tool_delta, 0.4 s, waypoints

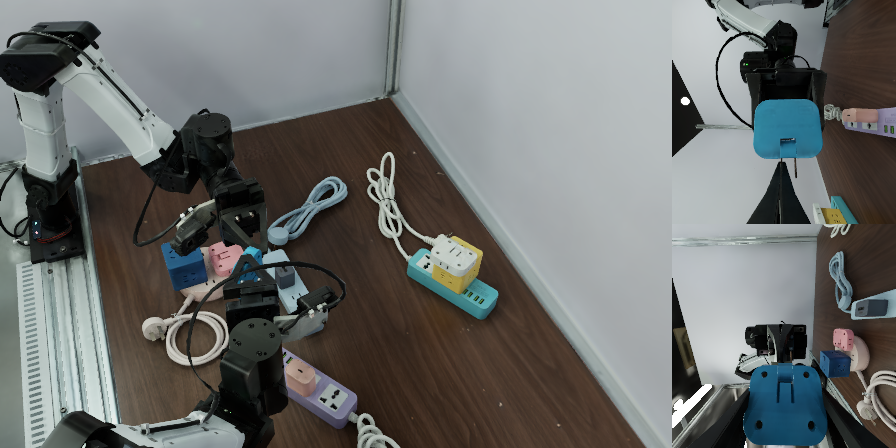R -116 690 547, -18 2 98, -2 100 -3, 65. L -105 686 599, 45 1 -89, -2 100 0, 1. Camera 896, 0 73 69, 100 0 0

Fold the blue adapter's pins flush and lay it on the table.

R429504483499452499459 L576506496498546500499
